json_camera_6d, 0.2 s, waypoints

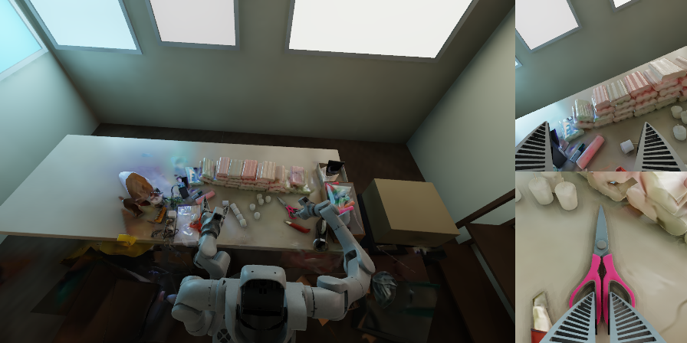R 255 282 1458, -36 24 90, 76 -49 43, 16. L -217 162 1131, -4 -48 87, 89 38 26, 119. Camera 1327, 3 -63 -78
{"right": {"position": [0.255, 0.282, 1.458], "rotation": [-0.546, -0.838, 0.007, 0.758, -0.490, 0.432], "gripper": 0.016}, "left": {"position": [-0.217, 0.162, 1.131], "rotation": [0.461, -0.785, -0.413, 0.886, 0.385, 0.257], "gripper": 0.119}}

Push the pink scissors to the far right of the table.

{"right": {"position": [0.255, 0.280, 1.459], "rotation": [-0.548, -0.836, 0.004, 0.756, -0.494, 0.429], "gripper": 0.000}, "left": {"position": [-0.217, 0.162, 1.131], "rotation": [0.461, -0.785, -0.413, 0.886, 0.385, 0.257], "gripper": 0.119}}
